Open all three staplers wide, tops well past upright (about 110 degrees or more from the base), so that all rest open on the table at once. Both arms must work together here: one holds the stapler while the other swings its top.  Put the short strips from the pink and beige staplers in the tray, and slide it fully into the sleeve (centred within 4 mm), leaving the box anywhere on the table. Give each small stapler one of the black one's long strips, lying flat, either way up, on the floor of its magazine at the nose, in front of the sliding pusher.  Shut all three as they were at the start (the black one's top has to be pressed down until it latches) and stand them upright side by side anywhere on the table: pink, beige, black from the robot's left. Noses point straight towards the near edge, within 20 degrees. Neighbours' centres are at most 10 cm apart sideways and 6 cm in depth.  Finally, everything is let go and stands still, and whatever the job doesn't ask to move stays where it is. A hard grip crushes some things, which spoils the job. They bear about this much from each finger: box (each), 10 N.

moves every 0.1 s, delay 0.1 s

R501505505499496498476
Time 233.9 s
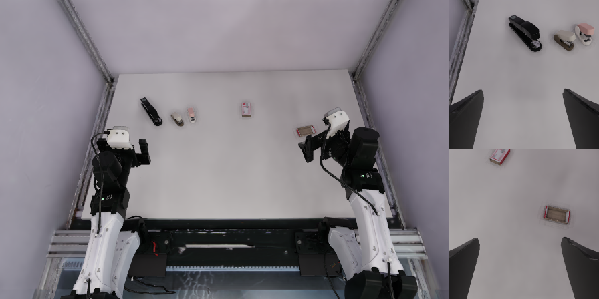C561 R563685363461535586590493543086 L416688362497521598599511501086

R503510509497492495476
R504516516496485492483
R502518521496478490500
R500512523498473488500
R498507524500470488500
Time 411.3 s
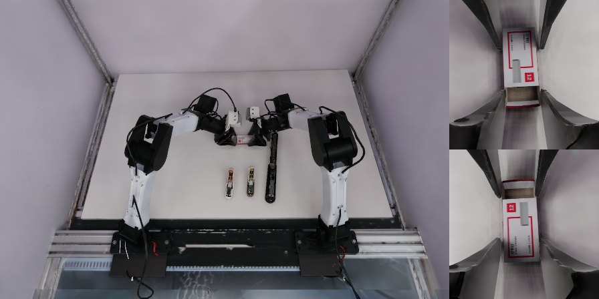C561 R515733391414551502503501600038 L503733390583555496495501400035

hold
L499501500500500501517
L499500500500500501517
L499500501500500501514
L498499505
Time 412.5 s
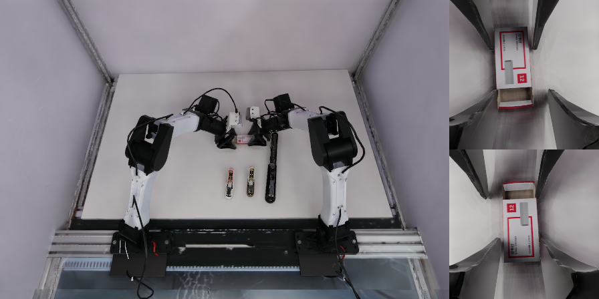C561 R515733392414551502503500600038 L503734389583556495495498400051

R500501498 L486497504501497495500
R500501497 L484496504501497496500
R501501497 L482495504501496496500
R501501497 L480496503501495497500
R501501497 L482496503501495498500
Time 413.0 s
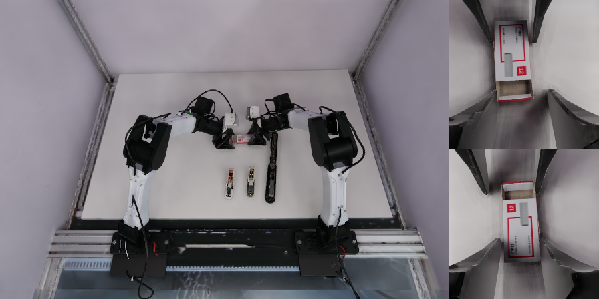C561 R515733392414551503503499600038 L501734389586552496496499400051

R501501497 L486496503501496498500
R501501497 L489496504501497499500
R501501497 L490496504501497499500
R501501497 L490496503501497500500
R501501497 L490496503501497500500
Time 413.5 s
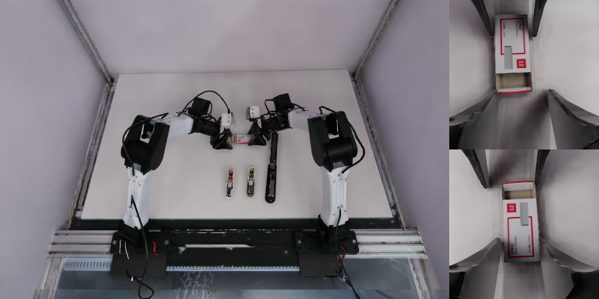C561 R515733392414551503503499600038 L500734389586551496496499400051

R500501497 L491496503501497500500
R500501498 L494496504
L498496504
L501496504
L502496503
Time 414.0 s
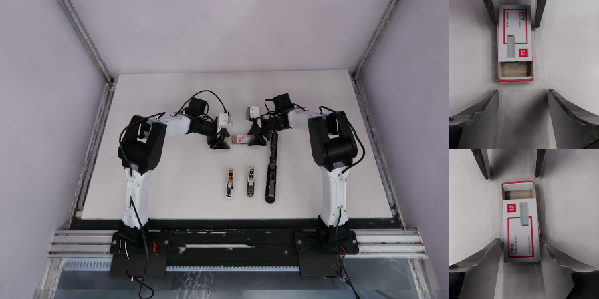C561 R515733392414551502503500600038 L497734389586551498499497400051

L502496503
L502497503
L502497502
L502498501
L502499500
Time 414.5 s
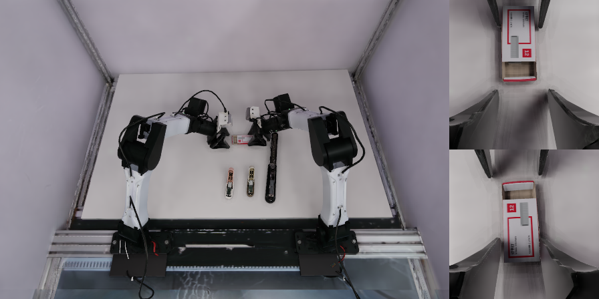C561 R515733392414551502503500600038 L497734390586551499500499400051

L502499500
L502499500
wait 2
L501499500500500499495
L501499500500500499495
L500499500500500500494
L501500499500500500494
L500500499500500500495
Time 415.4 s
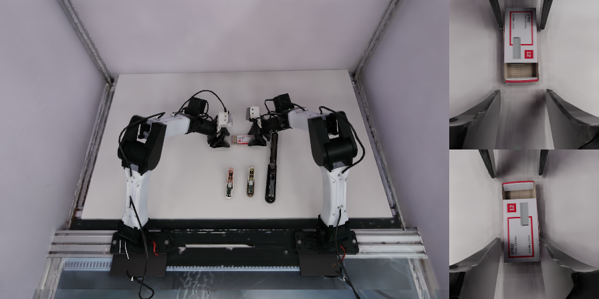C561 R515733392414551502503500600038 L497733391586551500500500400045

L500500499500500500494
L499500499499500500494
L499501499499500500494
L499502499499500500494
L500501498499500500494
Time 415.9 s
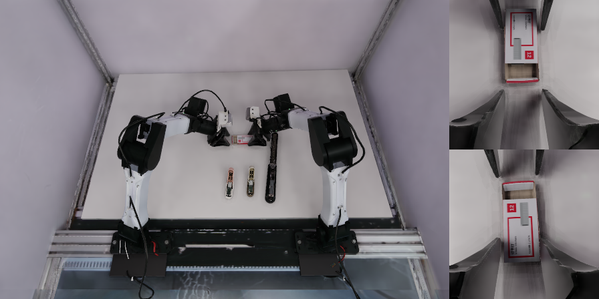C561 R515733392414551502503500600038 L497733391586551500500500400036

L500501498499500500494
L500501498499500500494
L500501499500500500494
L500501499500500500494
L500500499500501500494
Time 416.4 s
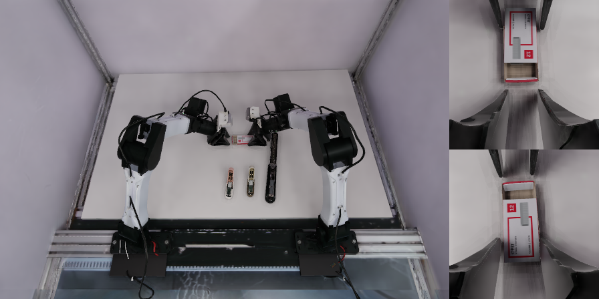C561 R515733391414551502503501600038 L497733390586551500500499400026

L500499501500500500494
L500499501501500500494
L501499501500501500494
L501499501500501500494
L500499501500500500494
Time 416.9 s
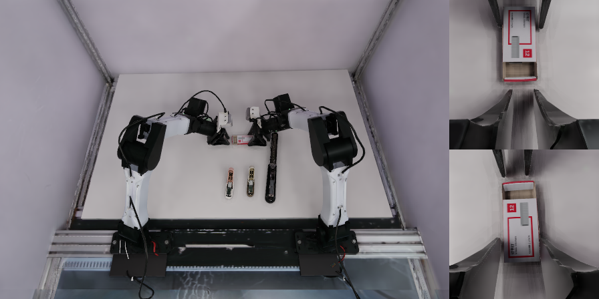C561 R515733391414551502503501600038 L497734390586551499500499400017

L501499501500500500494
L501499501501500500495
L501499501501500500495
L500499502501500500495
L500499502501500500495
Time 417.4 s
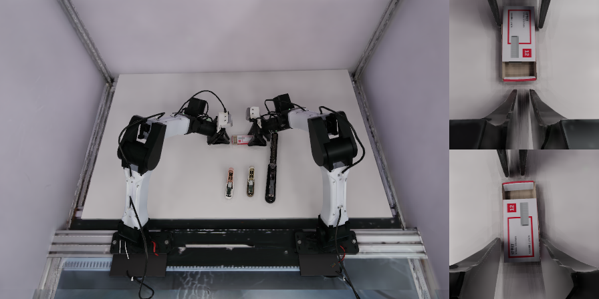C561 R515733391414551502503501600038 L497734390586551499500499400006

L500499502501500500495
L501499501
hold
L500499502
L500499502
R496500497500498500500 L504499499500501500500
R492500495 L507499496500502500500
R491500494499497500500 L507499495
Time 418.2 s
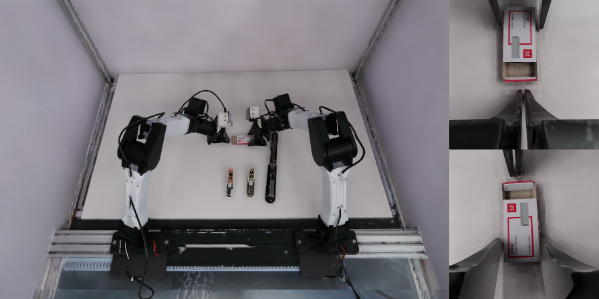C561 R515733391414551502502501600038 L497733390586551500500499400000

R490500493499497500500 L508501493500503500500
R491500494500497500500 L508501492
R493500496 L507501493
R494500496500498500500 L506501494
R494500496500498500500 L506501494499502500500
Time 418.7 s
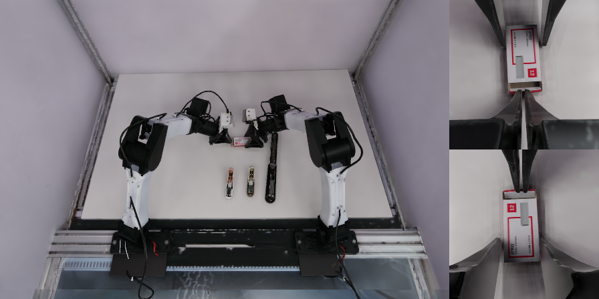C561 R511733389414551499499501600038 L499733389586551498498500400000

R495500496 L505502494
R496500497 L504502495
R497500498 L503501496
R498500498 L503502496
R498500498 L502502496
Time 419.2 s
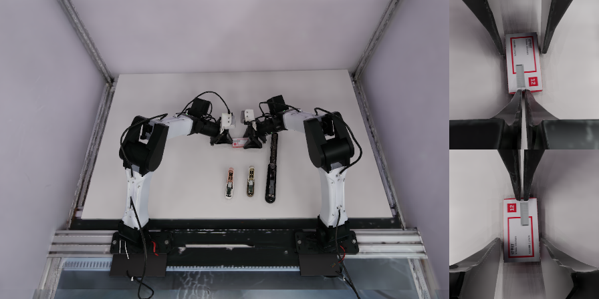C561 R510733388414551498498500600038 L500733388586551497497500400000

R498500499 L502501496
R498500498 L502501497
R498500499 L502501497
R498500499 L502501497
L502501497
L502501497
L502501497
L502501497
L501501498
L501501497
L501501498
L501501498
L501501498
L501501498
L501501498
R499500499500499500523 L496494498
R499500499500499500523 L490487499
R504491501499500500517 L480475498500498500540
R514482506 L467463502501494499540
R518470506499504499500 L457461499503487498540
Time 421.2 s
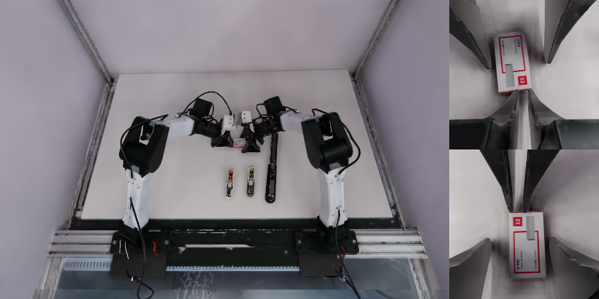C561 R508734386414551495495502600060 L500729384586551494495498400037

R519456506499506498500 L447469496503481498522
R518452509501506499500 L450484497501480499519
R517450507500511496500 L452490502501478499510
R518455502495515494500 L453490506503475499500
R517466499493516493500 L455493507502477500500
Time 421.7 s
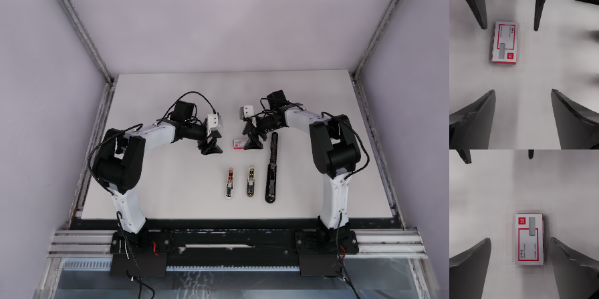C561 R510721385415553498500503600060 L487720376587549508510498401059

R520472495490519491500 L452488508504475500500
R520479491488520490500 L452485510505474500500
R519487490488519490500 L454491507503475500500
R518488490488519490482 L451490506503474500500
R519490490489520490482 L450489506503473500500
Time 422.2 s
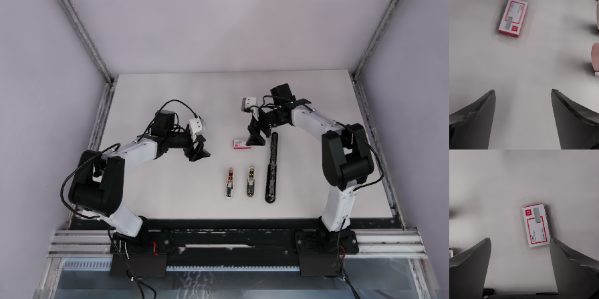C561 R513711381420560508518512598055 L475713372584547528532499405059

R518493492490519491487 L453493505502475501500
R519495491490520490500 L451491503502474501500
R519495492490521490500 L449491503502473501500
R518497494491519491500 L451496502500475501500
R519498493490520490500 L449495500500474501500
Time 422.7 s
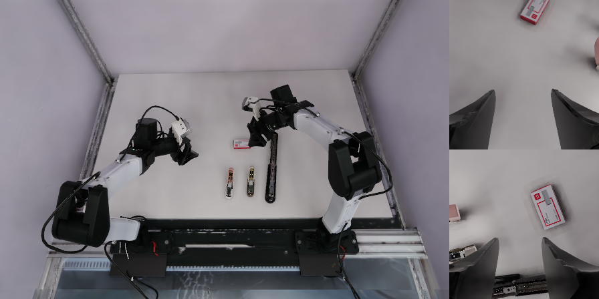C561 R516710376429569515538520590042 L462707368576544548553502415059

R519499492490521490500 L448496497498473500500
R519500493491519490500 L451502495496475501500
R519500491491520490500 L449501493496474500500
R520499492491521490500 L448501492496473500500
R519499493492519491500 L452506493495475500500
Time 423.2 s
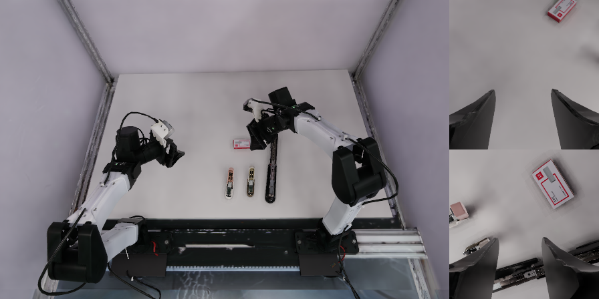C561 R519710372439577519556525579042 L449701365564540565570503429059

R520499491491521490500 L450503491495474500500
R521499490490522489500 L449503490494473500500
R519499492492519490500 L455508492493477500500
R520499491491520489500 L459509493494479500500
R521499490490522489500 L464511494493481500500
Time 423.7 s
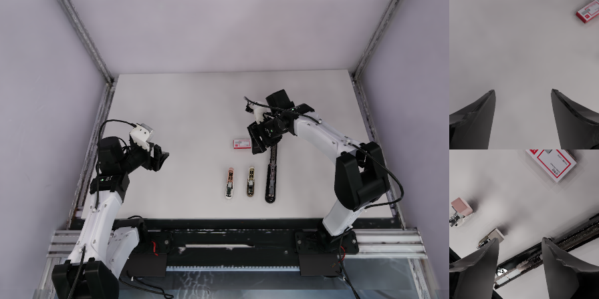C561 R522710367451585520571526565042 L437695360550538578584503445059

R523498488489525487500 L469513497493484500500
R523496487489527487500 L475512499495487501500
R523494487489527486500 L481512502496490501500
R523493488490528486500 L482512504496491501500
R523493489490528486500 L482512505497491501500
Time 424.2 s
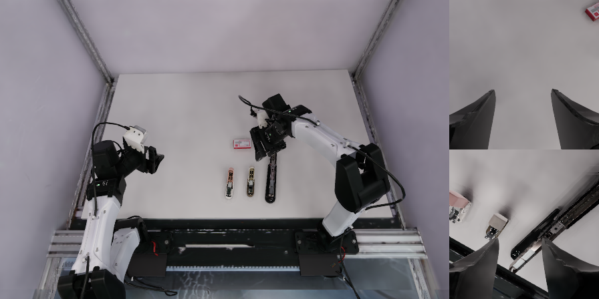C561 R526712360468593516588523541042 L434696359545540580587500451059

R523494490490528486500 L482511505497491501500
R523496489490528486500 L485510504497492501500
R522498489490527486500 L490506504498495501500
R518499493493521488500 L495502503
R517501495493519489500 L498500503
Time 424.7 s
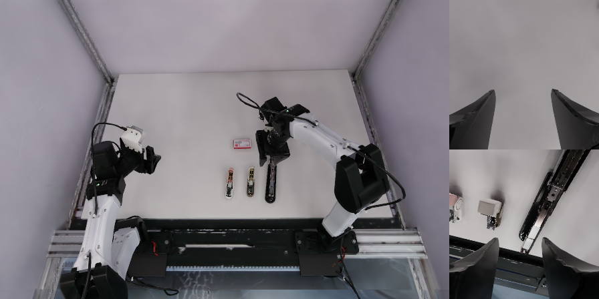C561 R530712354482598510598516515042 L430699359539544581590499457059

R516503497494517490500 L499498502
R516505498494516490500 L500497502
R515506499494514490500 L501498501
R514505500496511491500 L501498501
R514505500496510491500
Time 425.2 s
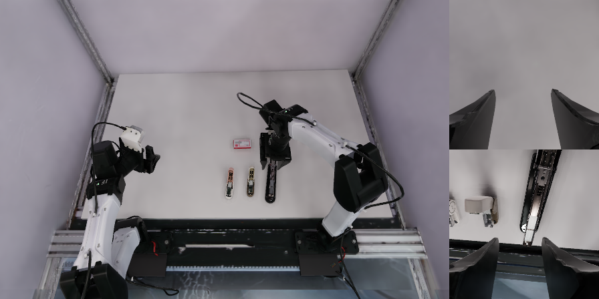C561 R532714351491599504600509497042 L429699360538543582591500458059

R514505499496510491500
R515506498495510491500
R515507498495509491500
R514506499496507492500
R513504500497505493500
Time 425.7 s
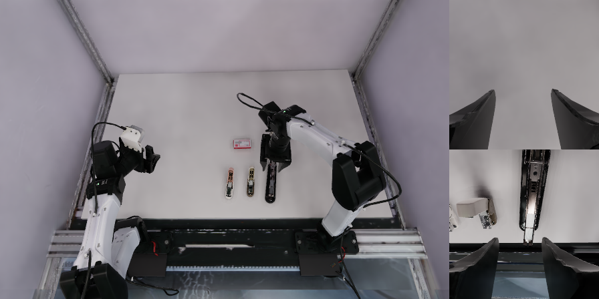C561 R533714350494600502599506490042 L429699360538543582591500458059

R513503500497504494500
R513503501497503494500
R513503501497503494500
R511503502498503494500
R508501502499502496500
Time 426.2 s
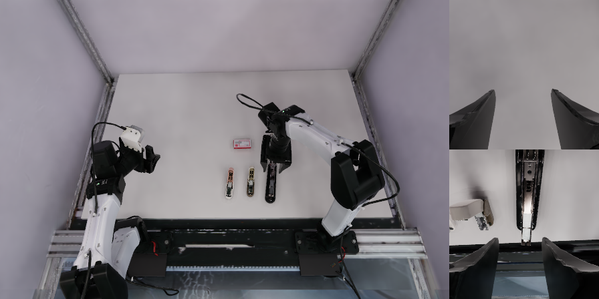C561 R534716349497600500599503488042 L429699360538543582591500458059

R505498504
R502497505
R500497504
R499498502
hold
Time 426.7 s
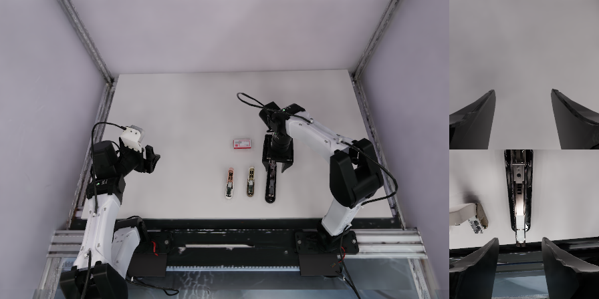C561 R536715350500600500599500486042 L429699360538543582591500458059

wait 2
R499506500497500501500
R500511500493501502500
R500518499489501502500
R499521498486500503500
R497520495485499504500
R495518494485498506500
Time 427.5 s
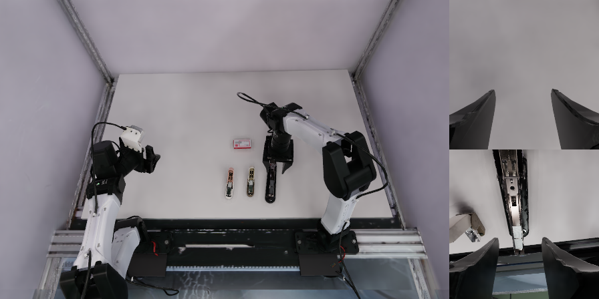C561 R537722351502599489599496483042 L429699360538543582591500458059

R495511494489498506500
R495510494489498506500
R496508494490498505500
R496508495490498505500
R497507494491499504500
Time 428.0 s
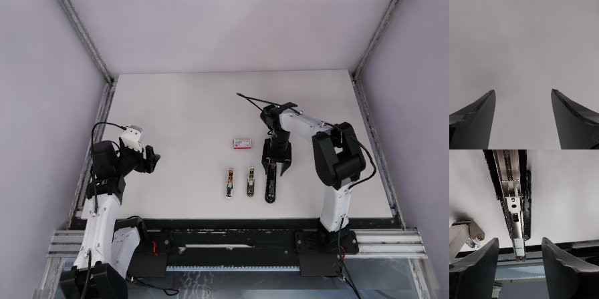C561 R537727351499598479599497483042 L429699360538543582591500458059

R497506493491499504500
R496506493491499504500
R496507493491498504500
R497507492491499504500
R498503492492499504500
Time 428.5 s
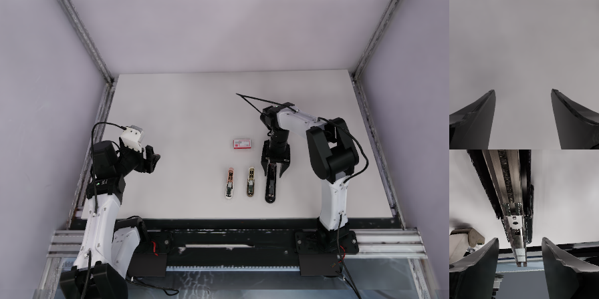C561 R537731351498596471599497484042 L429699360538543582591500458059

R498500493494499504500
R498497494496499504500
R497497493496499503500
R497498493496499503500
R497498493496499503500
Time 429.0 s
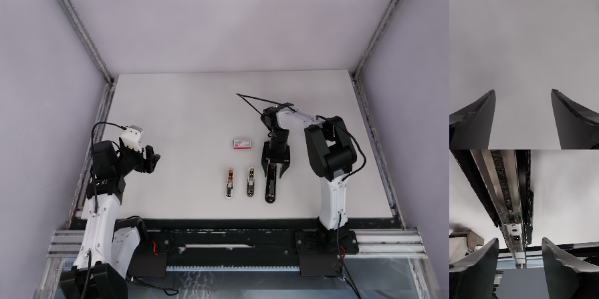C561 R537731351497595469599498483042 L429699360538543582591500458059

R498498494497499503500
R499499495497499502500
R499500497
R500500498
hold
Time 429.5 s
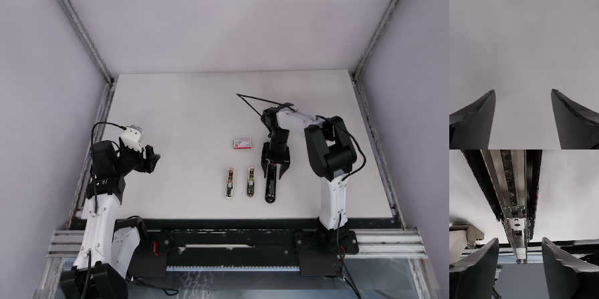C561 R536731349495594466599500484042 L429698360538543582591500458059

hold
hold
hold
R500500501501500500460
R500500501501500500460
R500500501501500500472
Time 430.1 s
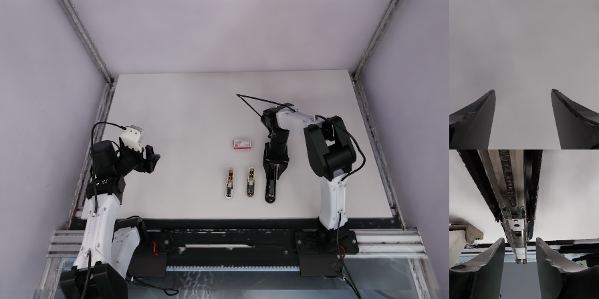C561 R536730349494594465599500484015 L429698360538543582591500458059

R501501501501500499486
R501501501501500499486
R501501501501500499486
R501492501
R501484501
R505469499502500499490
R508454496503500499490
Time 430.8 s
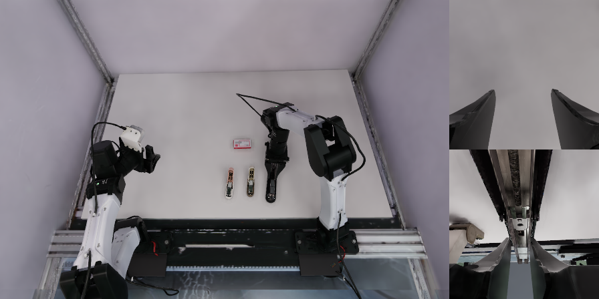C561 R536730349495594466599500485015 L429698360538543582591500458059

R517437490506500499490
R524423487509500499490
R531420490515500498490
R536424494518499497490
R537442504521498495490
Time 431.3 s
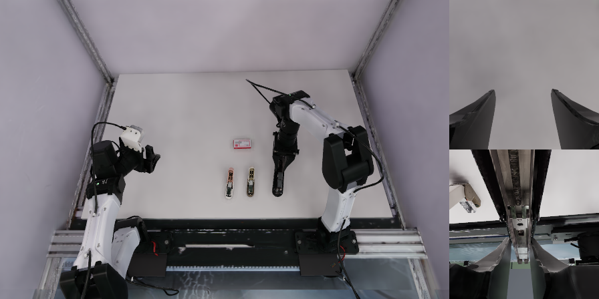C561 R542707349494598480598502483015 L429698360538543582591500458059

R537458514523498494490
R535475524525498494490
R533484532527498494490
R530490540530497495490
R529494544532497495490
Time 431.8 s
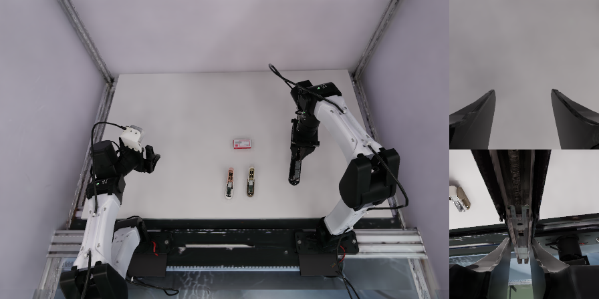C561 R555697354499600504599501483015 L429698360538543582591500458059

R528495546533497494490
R528494550535497494490
R527491554537498494490
R527488557539498495490
R527485559540498495490
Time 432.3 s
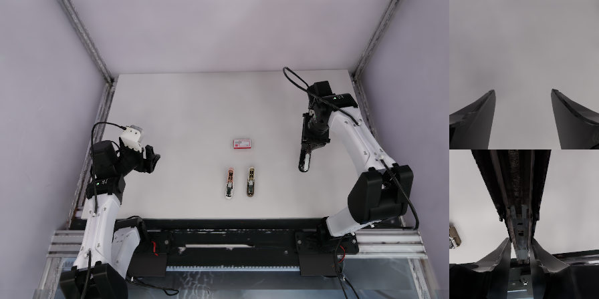C561 R564699363504596529599501485015 L429698360538543582591500458059

R527482561541498495490
R527479563542498494490
R526476565543498494490
R526474568544498494490
R526471571544498494490
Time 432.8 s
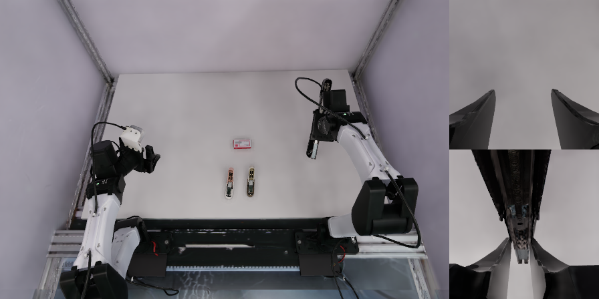C561 R574703376507583556599501486015 L429698360538543582591500458059

R518467561538498495490
R515467563537497496490
R514472565536496496490
R514479563534496497490
R514483559530497497490
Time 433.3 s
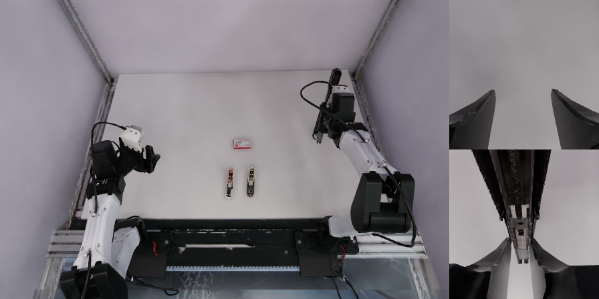C561 R583706392511563577599500486015 L429698360538543582591500458059

R510478554528497497490
R506471551527497497490
R504469545526497498490
R504468539524498498490
R504467535522498498490
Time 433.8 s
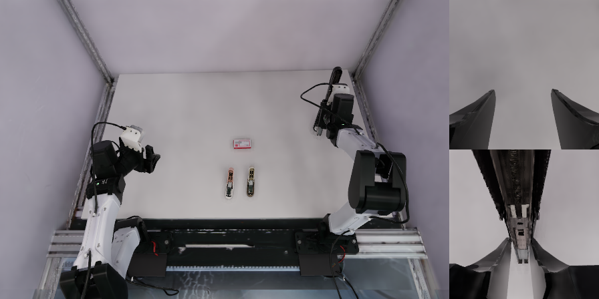C561 R586711401511556582599500486015 L429698360538543582591500458059

R503468532521498498490
R502468530520498498490
R502468530520498498490
R503467530519498498490
R503468529519498498490
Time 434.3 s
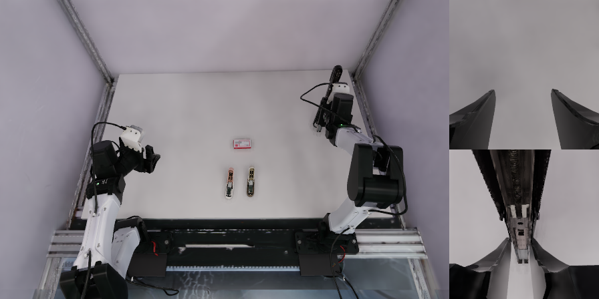C561 R588712406511551585599500487015 L429698360538543582591500458059

R502467526518498498490
R501467523516498498490
R500467521515498498490
R500467520515498498490
R500467520515498498490
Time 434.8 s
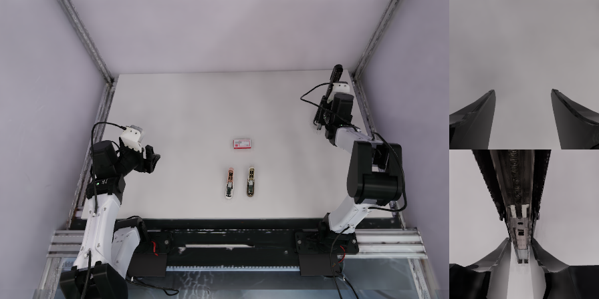C561 R588712407511549586599500487015 L429698360538543582591500458059

R500467520515498498490
R501468519515499498490
R501469518514499499490
R501471516513500499490
R501477513510500499490
R501483509508500499490
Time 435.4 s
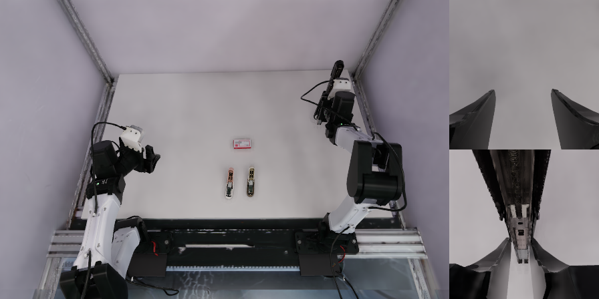C561 R588707411510542590599500488015 L429698360538543582591500458059

R501490505505500499490
R500495502
hold
hold
R500502498
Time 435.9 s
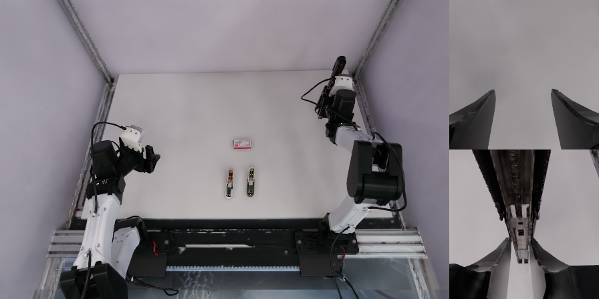C561 R588704413511537592599500489015 L429698360538543582591500458059

R500502498
R500502498
R500502498
R500502498
R500502498
R500502498
R500502498
R500509495502500500490
R499515493504500500490
R499521491507500500490
R499521492509500500490
R499515495511500499490
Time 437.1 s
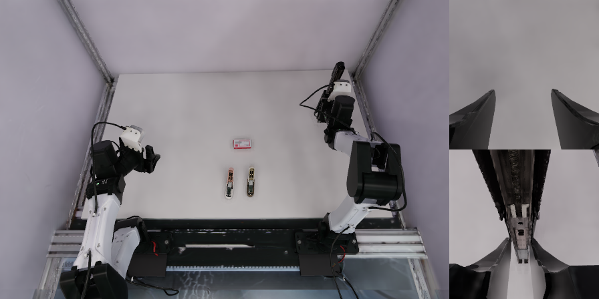C561 R588709409511535593599500489015 L429698360538543582591500458059

R500510497513500499490
R500504497514500499490
R499501497514500499490
R499499497514501499490
R499499496513501499490
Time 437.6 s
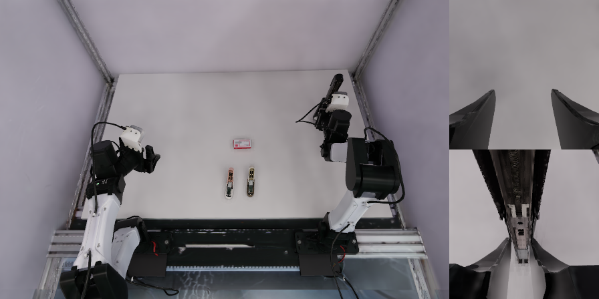C561 R588713407511524597599500489015 L429698360538543582591500458059

R500500495513501499490
R500500494513500500490
R500500494513500500490
R499500493513500500490
R499500493513501500490
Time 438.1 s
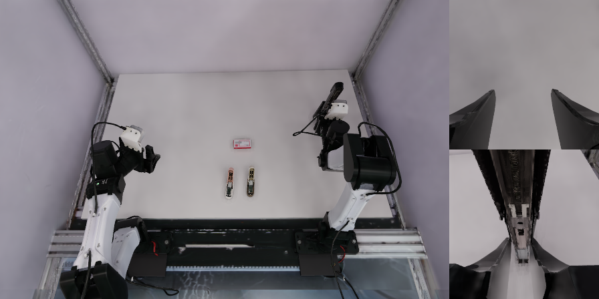C561 R588715406511513599599500489015 L429698360538543582591500458059

R499500492512501500490
R499499493509501500490
R500498495507500500490
R500497496504501501490
R501499497503501501490
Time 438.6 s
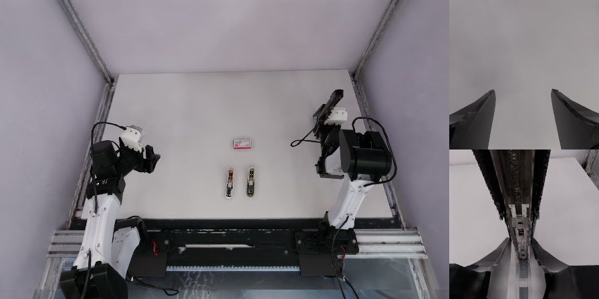C561 R587715404511502599599500489015 L429698360538543582591500458059

R499501497
R500503496
R500503496
R501501497
R501497500
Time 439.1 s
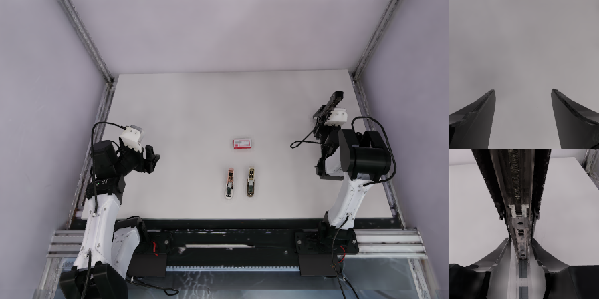C561 R587716403511503599599500489015 L429698360538543582591500458059

R501496500
R501496500
R501496500
R500496501
R500496501
